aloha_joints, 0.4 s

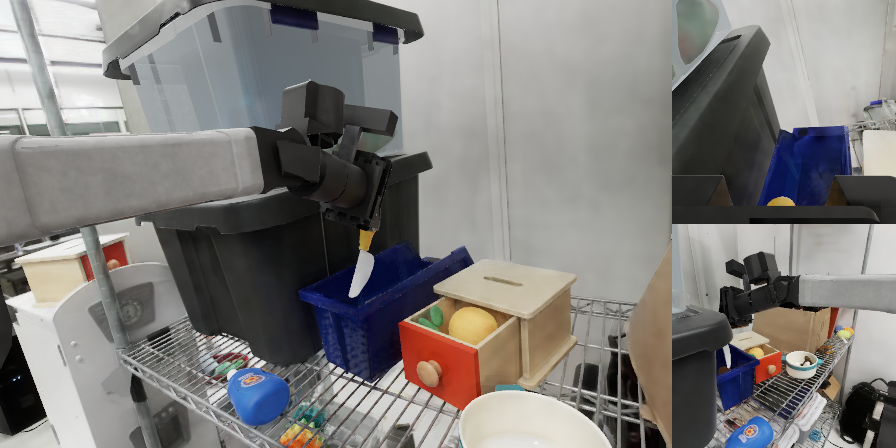R joints 4 145 143 -17 -8 15, 691 84 220, 92 20 -33, 11 -95 -28, 21. Camera 258 -253 345, 72 66 -21, 65 -75 -15
[0.070, 2.523, 2.489, -0.303, -0.141, 0.257, 0.29]

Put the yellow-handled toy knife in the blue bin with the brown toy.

[0.102, 2.594, 2.240, 0.146, -0.105, 0.295, 0.00]
